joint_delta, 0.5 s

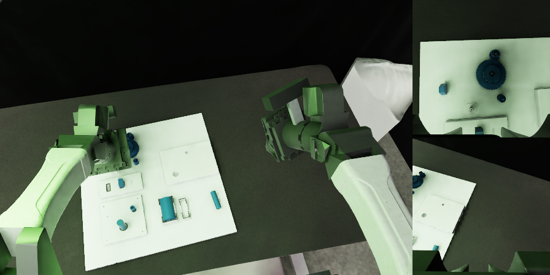R joints -1 74 69 -43 -16 -17, 327 -223 199, 64 27 -72, 37 -93 -2, 28. L joints -12 107 79 -35 -3 -12, 405 161 73, 46 -5 -89, 0 -100 5, 55. Camera 14 -4 827, 50 -9 -86, -19 -98 0

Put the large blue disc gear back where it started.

L498538469753522604499
